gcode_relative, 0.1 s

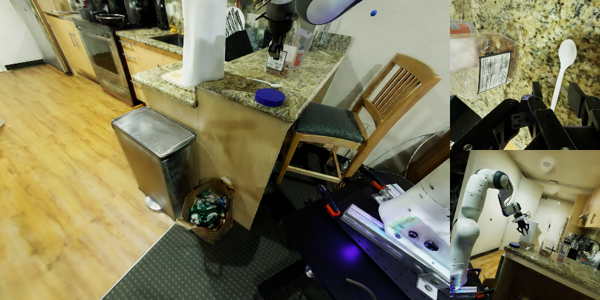R 578 123 147, 40 -49 -77, -47 61 -64, 35. Camera 22 617 310, 65 -36 -67, -43 -90 7

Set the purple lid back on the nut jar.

G91 G1 X-5.4 Y5.9 Z-2.1 A-1.0 B-0.4 C-0.1 S34.4
